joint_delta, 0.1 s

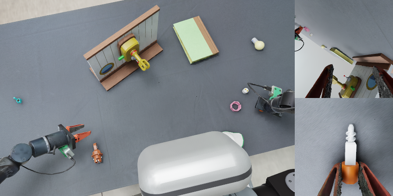R joints 2 96 -54 -39 -61 92, 256 -479 15, 11 -9 -99, -61 -80 0, 17. L joints -9 103 -64 -44 27 -136, 345 272 123, 22 -81 -55, 68 53 -51, 46. Camera 164 69 1029, 26 -7 -96, -25 -97 0

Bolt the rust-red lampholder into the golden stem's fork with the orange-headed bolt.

R500500500500500500483 L560478504428485477501
